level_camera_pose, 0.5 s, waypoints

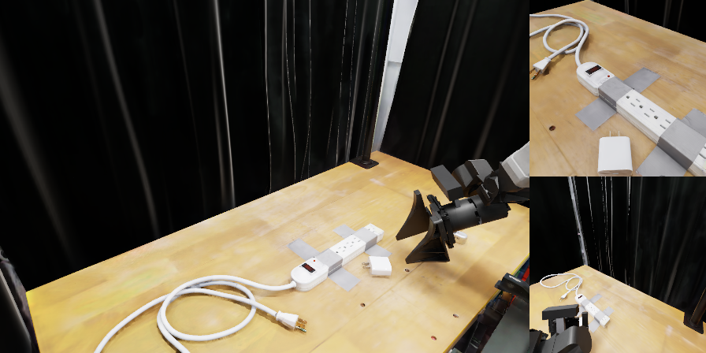R 311 477 584, -90 43 7, 8 1 100, 74. Camera 543, 1 47 88, 100 -1 0
R578619396410543507508501600074

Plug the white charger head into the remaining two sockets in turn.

R580625394405529505506502600074
